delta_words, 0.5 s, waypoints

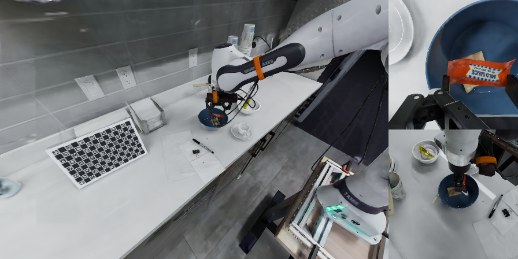R 142 508 588, 7 100 -2, -99 7 11, 66. Camera 601, 1 74 67, 100 -1 0

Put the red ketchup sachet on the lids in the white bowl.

R right 159 away 98 tipaway 10 ccw 13 close 12
